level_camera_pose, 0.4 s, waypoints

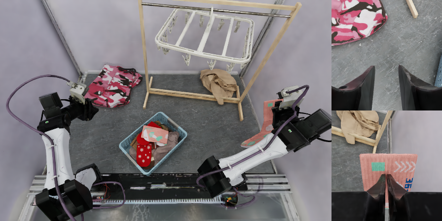R 441 551 402, 7 25 97, 94 -33 2, 2. L -316 654 467, 38 43 82, 91 -1 -42, 32. Camera 891, 2 82 57, 100 -2 0
R610638350507525597594467502002 L421664367538543582591499458032

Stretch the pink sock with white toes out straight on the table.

R611648367495532595594468516000 L421664367538543582591499458031
